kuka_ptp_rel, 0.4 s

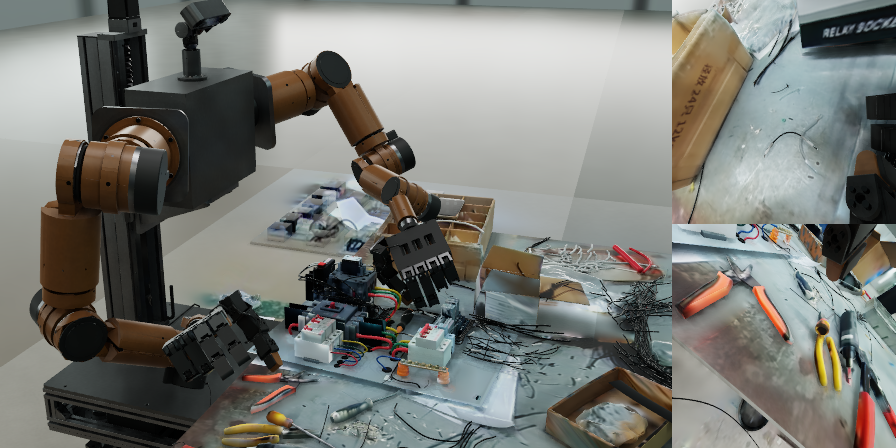R joints 85 -97 55 70 -105 -126 -44, 338 -553 111, 79 -1 -61, 0 100 -2, 150, tips -94 -46 167, -184 -207 115, -160 -231 111, -37 -90 44, -19 -109 35. L joints -129 -90 -66 60 -50 -23 -125, 500 -30 31, 3 25 -97, 91 -40 -8, 16, tips -95 81 142, -80 93 141, -57 110 138, -37 91 43, -19 109 34. Camera 902 -1674 849, -32 88 -34, 94 35 0

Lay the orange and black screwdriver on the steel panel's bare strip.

L: PTP_REL {A1 3.31, A2 8.24, A3 -5.58, A4 21.39, A5 5.76, A6 -15.56, A7 -12.21}
L: GRIP(41.3)
L: SET_thumb({thumb_x 0.6, thumb_y -4.3, thumb_z 4.5})
L: SET_index({index_x -17.1, index_y 24.2, index_z 9.5})
L: SET_middle({middle_x -16.4, middle_y 25.5, middle_z 10.4})
